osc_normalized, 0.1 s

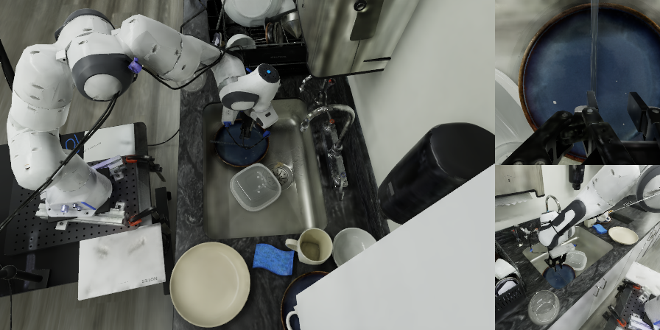R 566 128 -50, -23 8 -97, 27 96 2, 36. Camera 464 -521 974, 8 44 -89, 98 -20 -1

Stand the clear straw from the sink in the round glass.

[-0.003, 0.000, 0.002, -0.001, -0.002, -0.006, 0.18]
